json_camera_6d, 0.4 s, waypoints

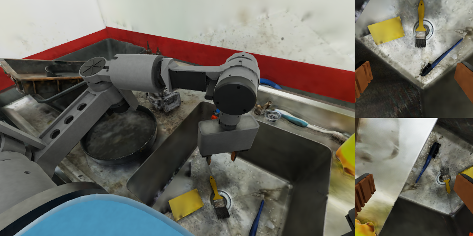R 319 206 273, 6 71 70, -98 -8 17, 68. L 129 122 502, 6 71 70, 99 -14 5, 68. Base. Head 36 46. Camera 788, -6 -71 -70
{"right": {"position": [0.319, 0.206, 0.273], "rotation": [-0.173, 0.695, -0.698, -0.983, -0.079, 0.165], "gripper": 0.068}, "left": {"position": [0.129, 0.122, 0.502], "rotation": [-0.133, -0.686, 0.716, 0.989, -0.138, 0.052], "gripper": 0.068}, "base": [0.000, 0.000, 0.000], "head": [0.620, 0.800]}

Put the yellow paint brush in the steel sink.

{"done": true}
